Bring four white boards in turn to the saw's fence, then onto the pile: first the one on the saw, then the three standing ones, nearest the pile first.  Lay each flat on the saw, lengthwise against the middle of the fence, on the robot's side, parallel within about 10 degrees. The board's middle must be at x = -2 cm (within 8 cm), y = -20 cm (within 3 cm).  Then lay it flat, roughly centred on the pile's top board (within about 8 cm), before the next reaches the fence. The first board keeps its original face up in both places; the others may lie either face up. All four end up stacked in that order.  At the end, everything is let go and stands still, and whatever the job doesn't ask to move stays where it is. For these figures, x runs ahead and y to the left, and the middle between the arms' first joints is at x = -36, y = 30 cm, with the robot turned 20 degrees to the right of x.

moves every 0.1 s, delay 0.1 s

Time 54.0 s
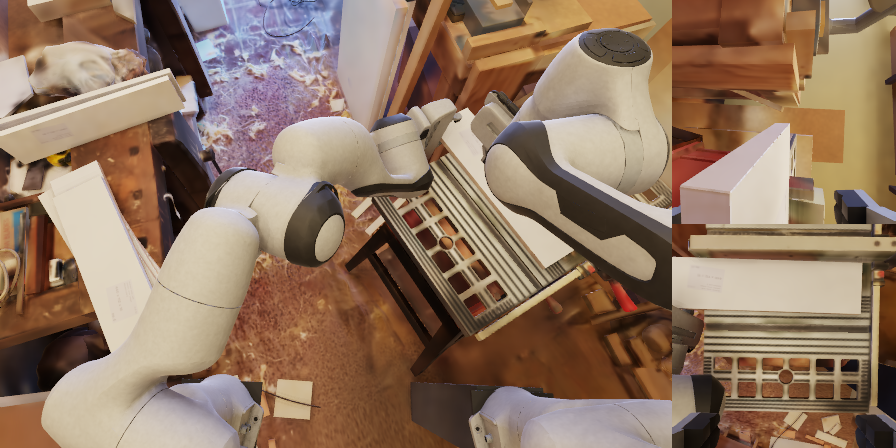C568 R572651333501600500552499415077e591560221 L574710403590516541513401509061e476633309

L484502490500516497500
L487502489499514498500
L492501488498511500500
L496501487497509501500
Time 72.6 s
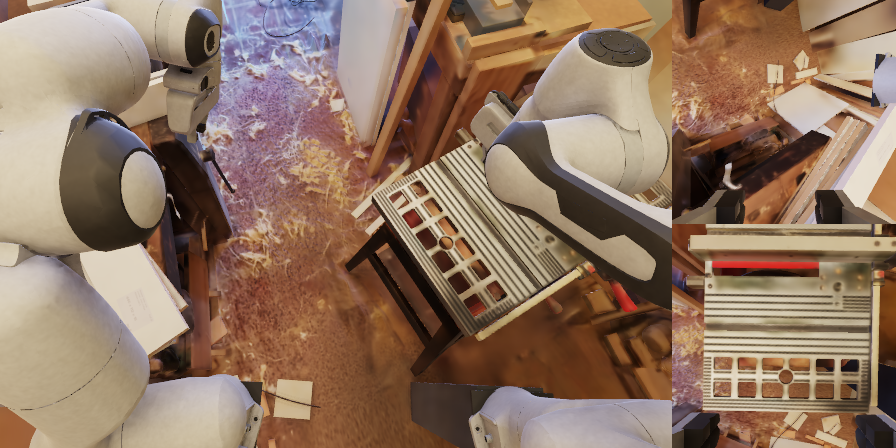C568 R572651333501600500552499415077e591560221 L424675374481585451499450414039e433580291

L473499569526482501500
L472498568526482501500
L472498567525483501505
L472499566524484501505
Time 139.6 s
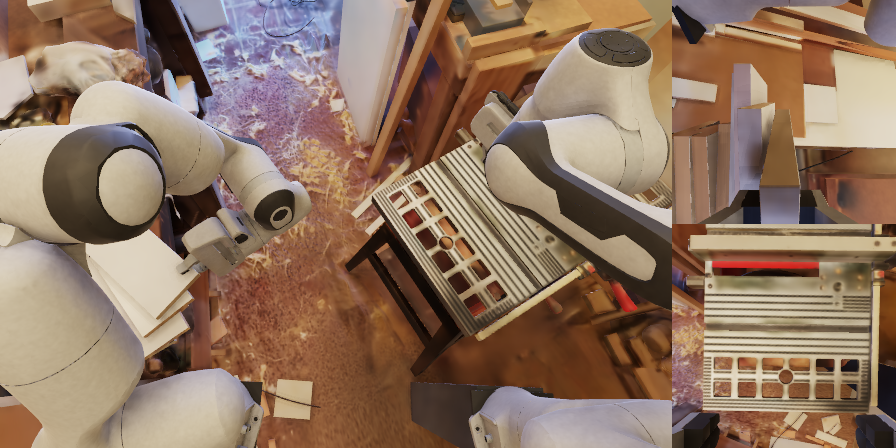C568 R572651333501600500552499415077e591560221 L422691301419501441499400500015e432585295

L485504500500505502523
L485504500500505502523
L487503499500504501522
L491503498499503500500
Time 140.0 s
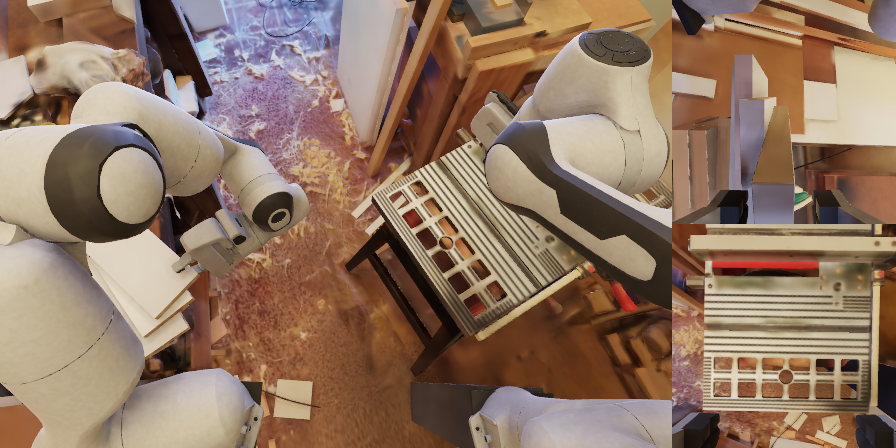C568 R572651333501600500552499415077e591560221 L420692302418500443501400499038e432585296

L495502498
L499502499
L501502500
L502502500
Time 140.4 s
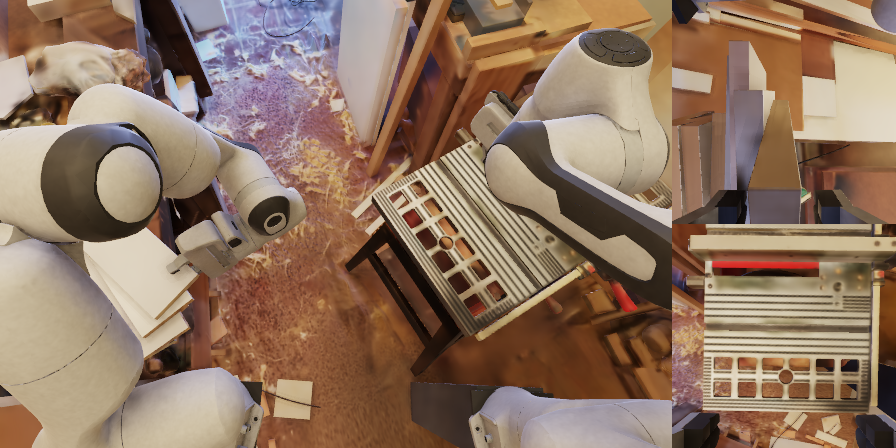C568 R572651333501600500552499415077e591560221 L418692301417499444502400500038e431585296

L502502500
L505502501
L508501502
L507501502
L506500502
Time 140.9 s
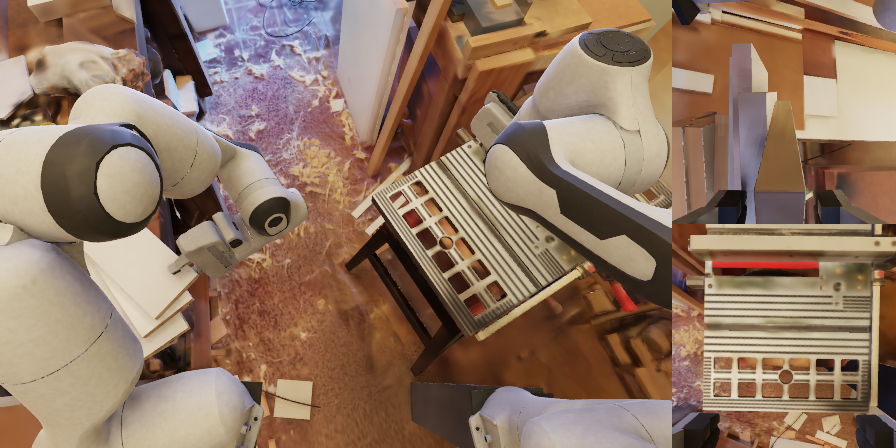C568 R572651333501600500552499415077e591560221 L418693301416500445501400500038e431585296

L504500501
L504500501
L504500501
L504500501
L504500501
L503500501
L503499501
L503499501
L503499501
L502499500
L502499499
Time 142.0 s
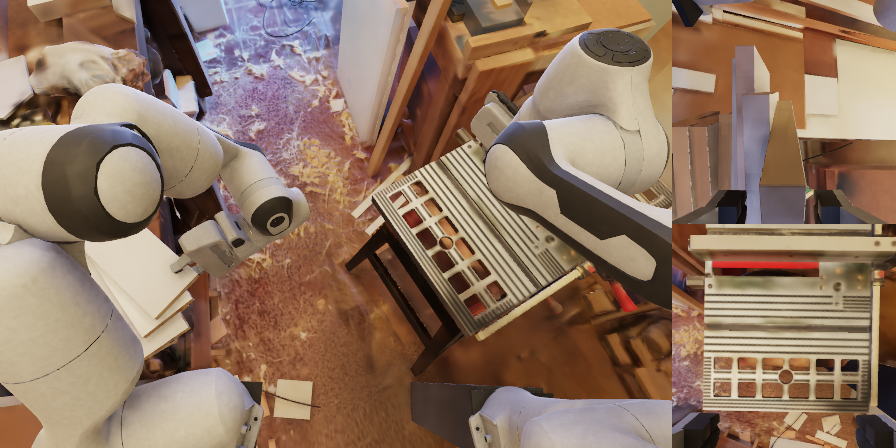C568 R572651333501600500552499415077e591560221 L419693302416500446500400499038e431585296

L501499499
hold
hold
hold
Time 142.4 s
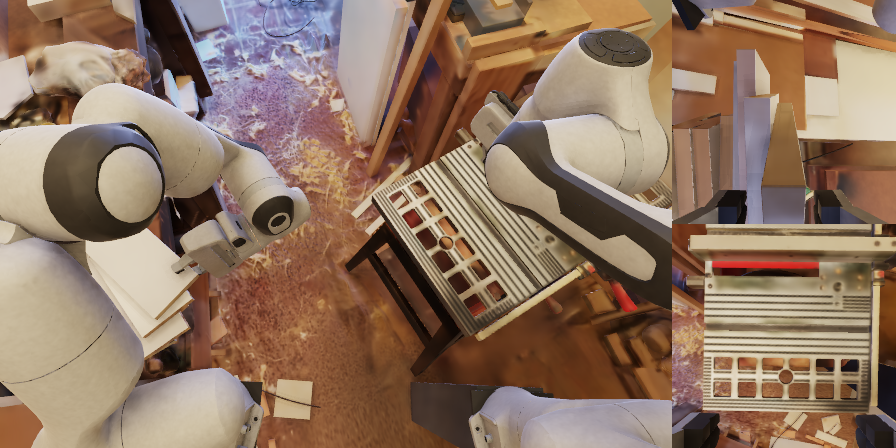C568 R572651333501600500552499415077e591560221 L420693302417500445500400500038e432586296

L503499502
L508499505
L516499511
L522500515
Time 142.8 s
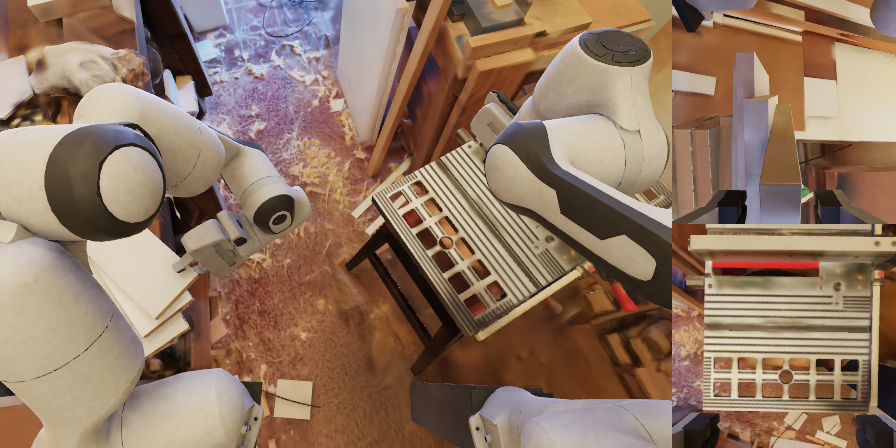C568 R572651333501600500552499415077e591560221 L421692302417500444500400500038e432586297

L530500520
L535500524
L540497528
L542494531
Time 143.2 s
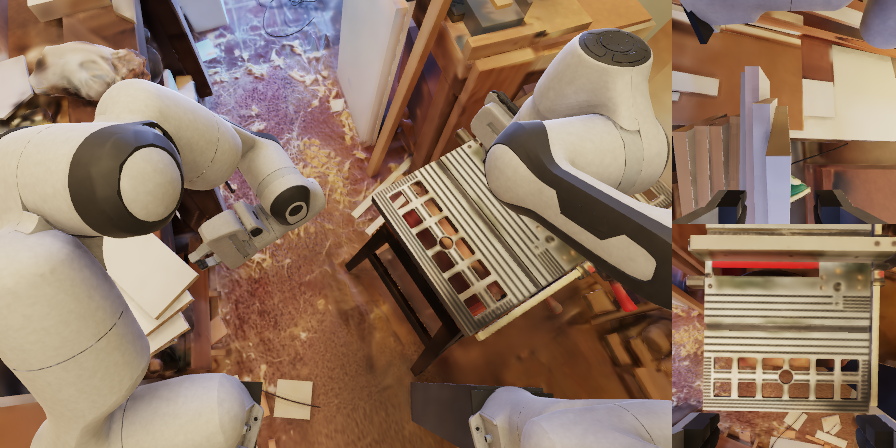C568 R572651333501600500552499415077e591560221 L429692307417500445501400500038e436588299

L539484534
L534476536
L527467538
L522460538
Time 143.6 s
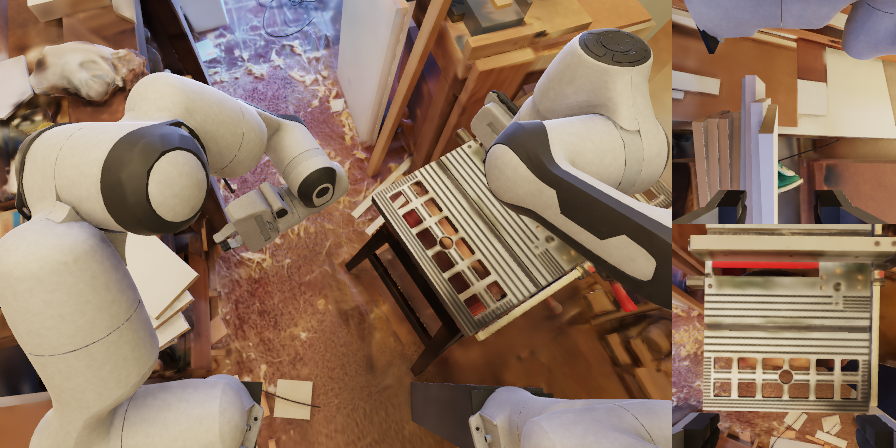C568 R572651333501600500552499415077e591560221 L441687317416499445502400500038e441591302

L517463533
L513467527
L507478516
L503486508
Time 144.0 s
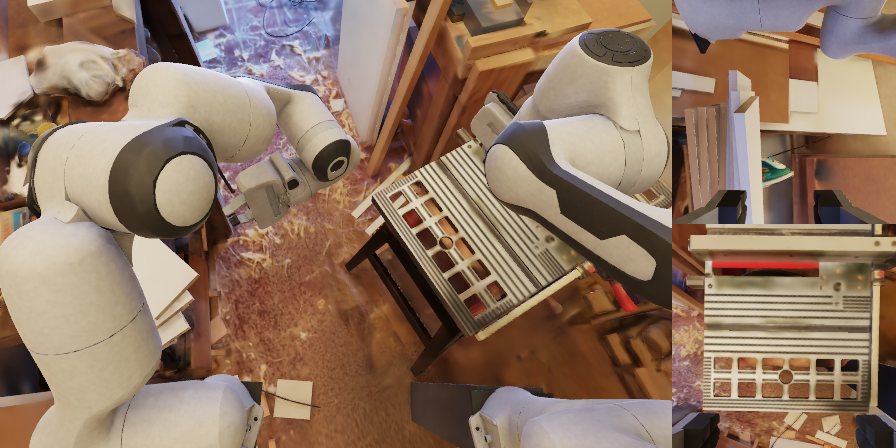C568 R572651333501600500552499415077e591560221 L446678327417498444502400500038e444591301

L500491503
L499493501
L499493500
L499493500
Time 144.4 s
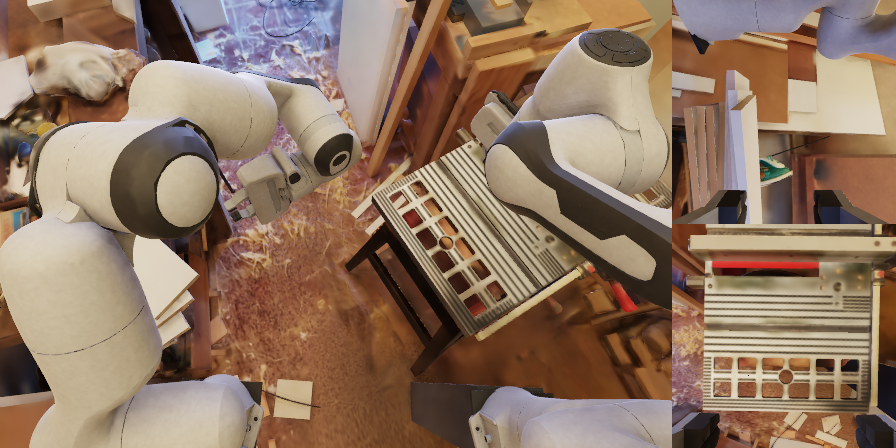C568 R572651333501600500552499415077e591560221 L447677328417499444501400500038e444591301

L499494500
L499495500
L498496499
L498499499
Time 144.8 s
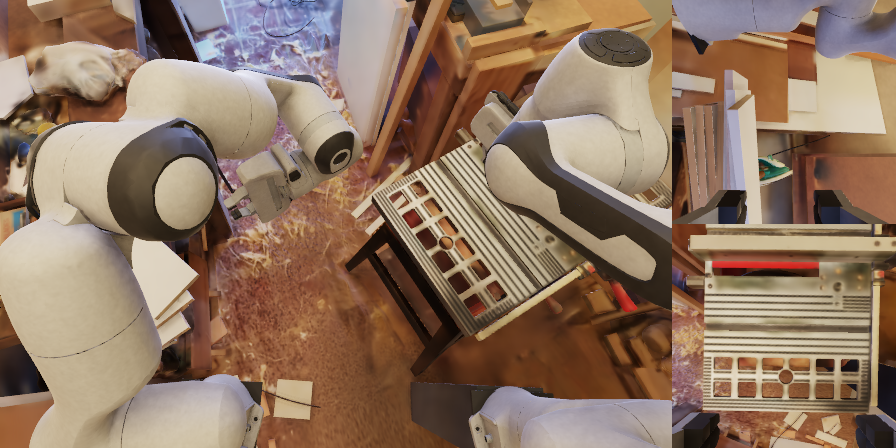C568 R572651333501600500552499415077e591560221 L447675328417500444500400500038e444590301

L498501498
L498502498
L498503499
L499502500
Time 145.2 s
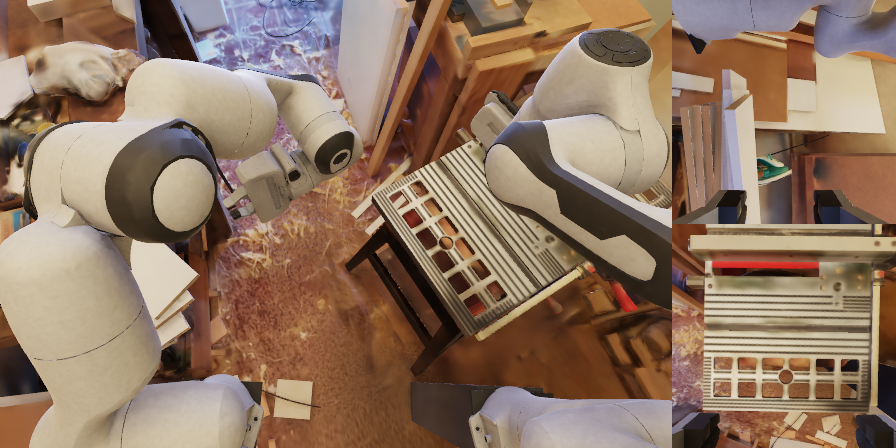C568 R572651333501600500552499415077e591560221 L447675328417499444501400500038e444590300

L499502501
L499502501
L499502501
L499502501
L499501501
hold
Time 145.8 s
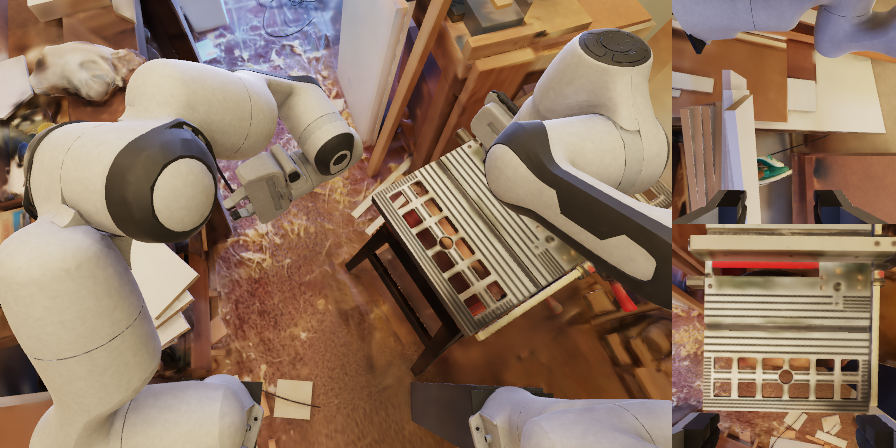C568 R572651333501600500552499415077e591560221 L447675328417499445500400501038e444590300

hold
hold
hold
hold
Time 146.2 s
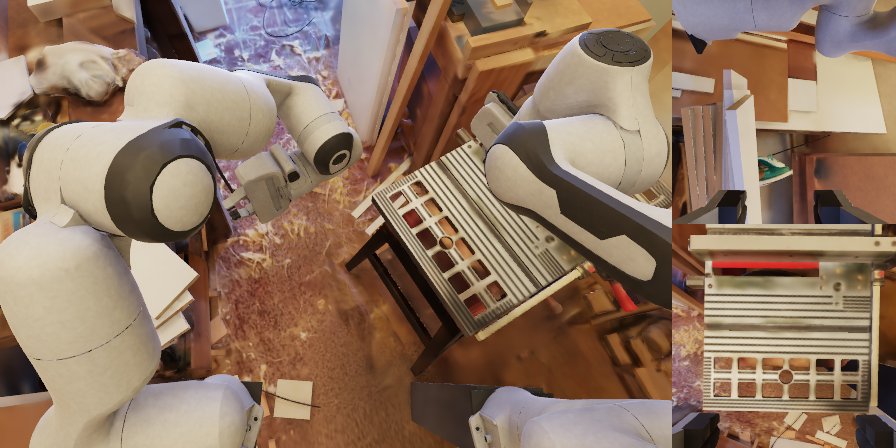C568 R572651333501600500552499415077e591560221 L447675328417500444500400500038e444590300

hold
hold
hold
hold
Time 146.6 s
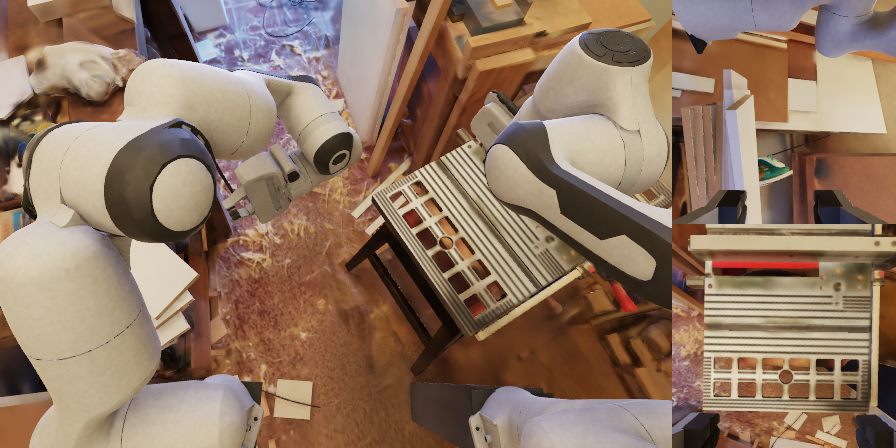C568 R572651333501600500552499415077e591560221 L446675328417500444500400500038e444590300

hold
hold
hold
hold
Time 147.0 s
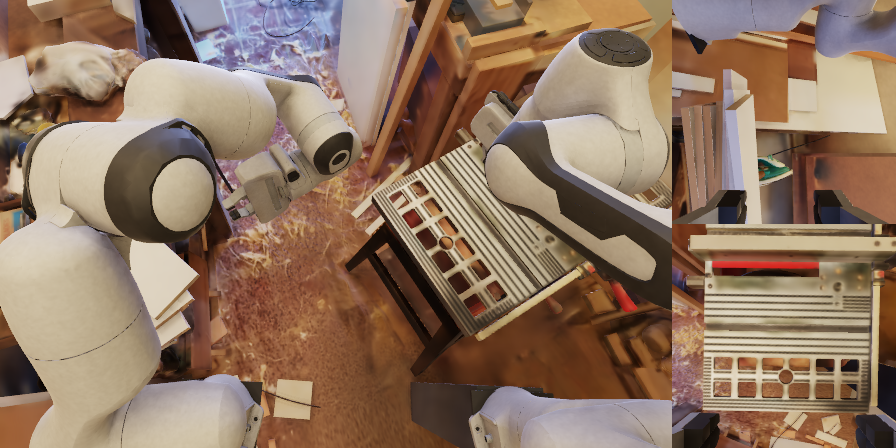C568 R572651333501600500552499415077e591560221 L446675328417500444500400500038e444590300

done
